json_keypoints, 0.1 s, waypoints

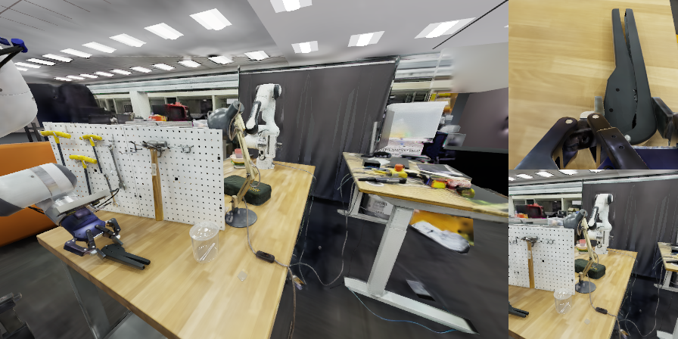R 395 200 21, 18 -78 -60, -97 -23 0, 49. Camera 244 -422 451, 83 46 -30, 49 -87 2
{"arm": {"points": [373.6, 293.2, 92.8, 428.8, 207.3, 21.0, 362.0, 191.8, 21.0]}}

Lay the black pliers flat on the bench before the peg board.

{"arm": {"points": [373.7, 293.9, 98.8, 448.1, 212.6, 26.9, 343.2, 188.5, 26.2]}}
